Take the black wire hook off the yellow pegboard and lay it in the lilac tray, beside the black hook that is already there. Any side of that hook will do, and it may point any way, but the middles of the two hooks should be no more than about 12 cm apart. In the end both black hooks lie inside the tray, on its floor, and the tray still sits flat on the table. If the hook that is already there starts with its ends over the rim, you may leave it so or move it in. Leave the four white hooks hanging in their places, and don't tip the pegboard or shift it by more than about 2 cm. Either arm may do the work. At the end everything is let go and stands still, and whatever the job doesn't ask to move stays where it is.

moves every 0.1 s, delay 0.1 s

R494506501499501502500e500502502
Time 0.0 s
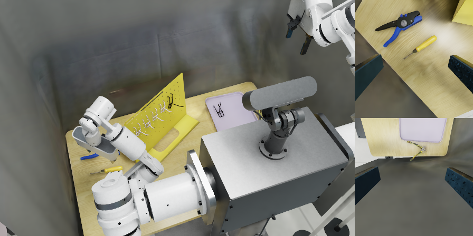C553 R612702496503600500468501595094e601638433 L423777417491596525591518462095e477744384

R480522502497503506500e499507506 L500502498
R458544503494505512500e496514511 L500502498
R436562499491509518500e495522516
R419573492486514522500e494528519 L500501498
R406576483481520525500e495534523
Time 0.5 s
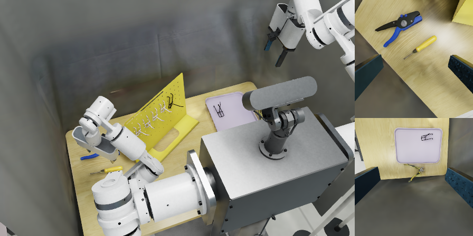C553 R584728496476596487481508598094e599648439 L423777417491596525591518462095e477744384

R400570476477525527500e495538522
R396562471471530527500e496543521
R402550472465535525500e498546520
R414538479462536522500e499545517
R426531487460537519500e501545514
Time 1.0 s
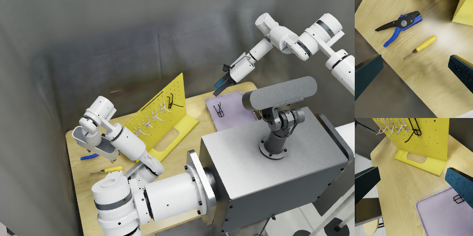C553 R530758482423558473520562576094e597669449 L423777417491596525591518462095e477744384

R444526496461535514500e501539510
R458523502462532512500e502536507
R472521505468526509500e502530505
R484519505476520506500e502522503
R493512503486511503500e501512501
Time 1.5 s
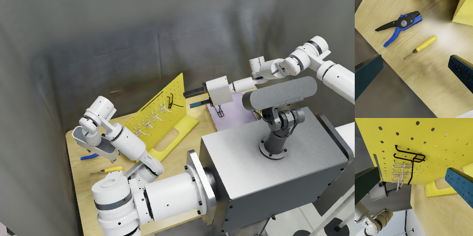C553 R508769482404528495528596508094e597687453 L423777417491596525591518462095e477744384

R499505501494504500500e500504500
R501501499
hold
hold
hold
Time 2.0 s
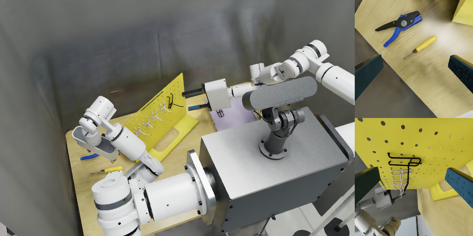C553 R508771483404528498528596501094e597690453 L423777417491596525591518462095e477744384

R488503497e494506495
R462505491501498500500e482515484
R454502486e479517481
R476501489e489508490
R495500497
hold
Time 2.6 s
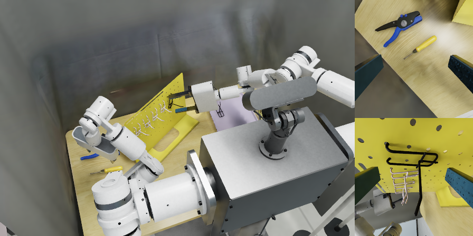C553 R493770479404527496527596502094e591694448 L423777417491596525591518462095e477744384

hold
hold
R501501500500499500460
R502502500500499500460
R502503500500500500460
R502502500499500500472
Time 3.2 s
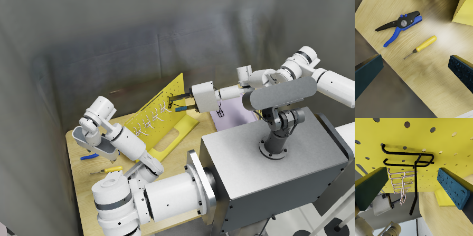C553 R494772479404528496527596502058e592694449 L423777417491596525591518462095e477744384

R502502500500500500485
R502501500500500500494e507499507
R501501500e508499508
R502502501
R502502500
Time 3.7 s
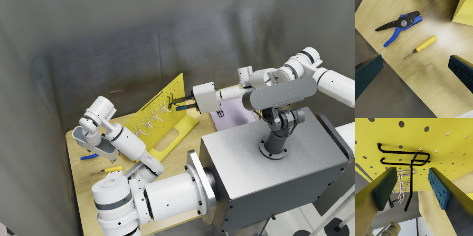C553 R495773479404528496528596502044e594694450 L423777417491596525591518462095e477744384

hold
hold
hold
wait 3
R498497500500500500460
R496495500500500500460
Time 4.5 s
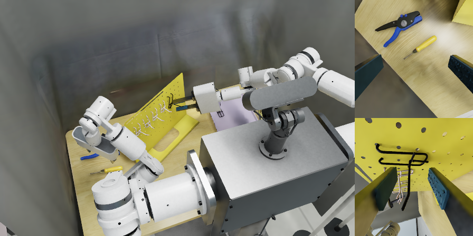C553 R496773479404528496528596502038e594694450 L423777417491596525591518462095e477744384

R497497500500500500468
R499499500500500500481
R500500500500500500494
hold
R502499498
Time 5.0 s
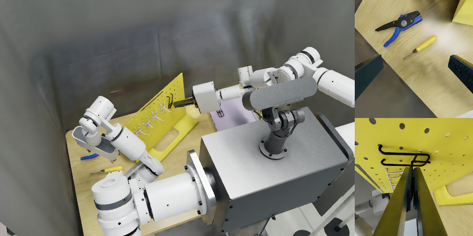C553 R495772479404528496528596501002e594694451 L423777417491596525591518462095e477744384

R504498497
R505498496
R505497495e507492507
R505497496499502500499e508491508
R506496498497504501499
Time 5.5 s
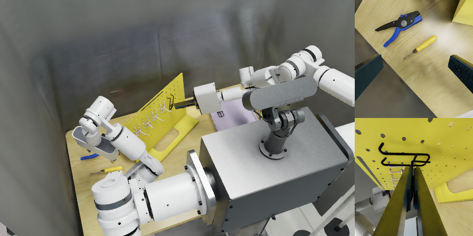C553 R497771476404528496528596502002e595691452 L423777417491596525591518462095e477744384

R507495497495506502499
R508494496493508503499
R510493497491511503499
R511492498490513503499e514489511
R511491499490514504499e516491512
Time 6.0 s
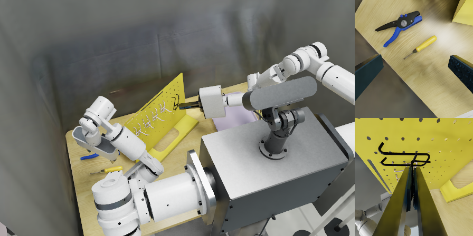C553 R501769474403525507523596486002e598686454 L423777417491596525591518462095e477744384

R512491501489514504499
R512490501489513503499
R512489502489513503499
R513489502489514504499
R514488503490514504499e513497508
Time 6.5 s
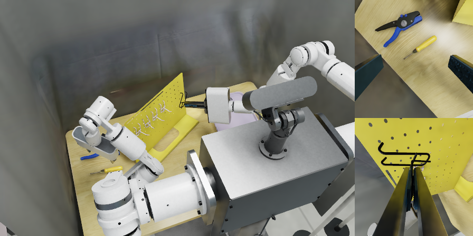C553 R508764474406523527512592463002e603681458 L423777417491596525591518462095e477744384

R508493502494508502499e510499506
R503498502
hold
hold
R500501502e500500500
R502504508498503500499e499500500
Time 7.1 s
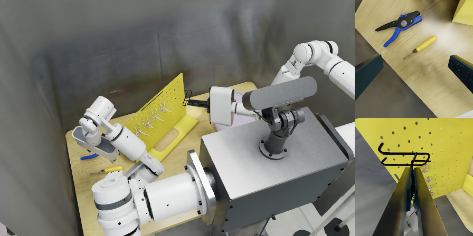C553 R510762475409522534505589455002e606680460 L423777417491596525591518462095e477744384

R505508515495507499499e499499499
R509511522492510498499e498498499
R513514529490514498499e498498499
R516517533488517499499e497499498
R521521535486519499499e496499497
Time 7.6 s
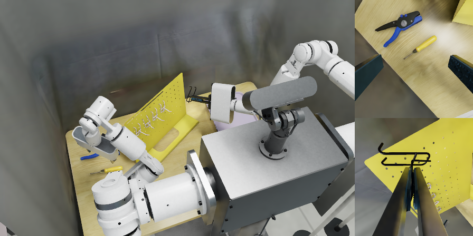C553 R516768488419531549495580441002e605680459 L423777417491596525591518462095e477744384

R526522536485521500499e496498497
R530523536484524501499e495498497
R535524534483526502499e495498497
R538525530482527503499e495497497
R541525525482528504499e495497497
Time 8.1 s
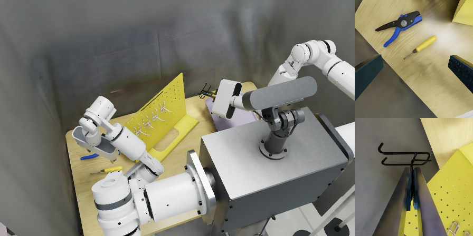C553 R533781507445549568463558428002e603679458 L423777417491596525591518462095e477744384

R542525519482529506499e495498496
R543525514483530507499e495498496
R542523508484530508499e494498496
R539522502485530509499e495498496
R535520498486529509499e495498496
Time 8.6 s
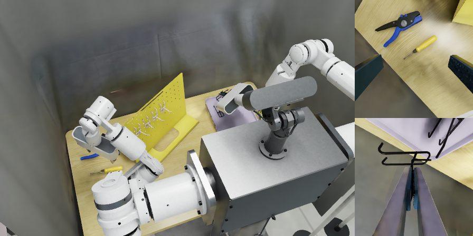C553 R555794514477567571420529448002e601678456 L423777417491596525591518462095e477744384

R531519494487527509499e496497497
R527517492489525509499e496498497
R523515490490524509499e496498497
R518512489491521508499e497497497
R514510490493518507499e498498498
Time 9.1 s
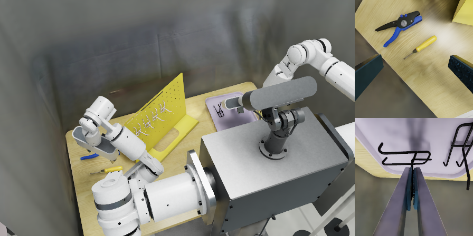C553 R569803509497579561401506487002e599677454 L423777417491596525591518462095e477744384

R510507492495514506499e498498498
R507505493496510505499e499499499
R504503496498506502499e499499499
R502501499e499500500
hold
